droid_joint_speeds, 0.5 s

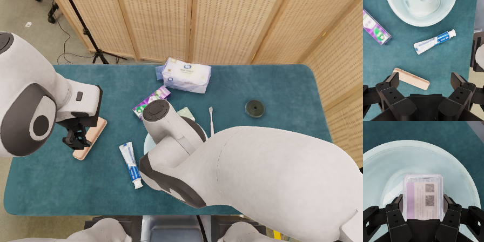R joints -1 4 41 -149 -7 140 130, 298 0 101, -13 -15 -98, -77 63 1, 58. L joints -1 -41 1 -154 -1 112 44, 326 245 315, -2 -2 -100, -100 -2 2, 85. Camera 144 -17 859, 36 1 -93, 3 -100 0

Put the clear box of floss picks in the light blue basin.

[0.14, 0.23, -0.16, 0.06, -0.23, 0.11, 0.21, 0.79, 0.00, 0.00, 0.00, 0.00, 0.00, 0.00, 0.00, 0.00]
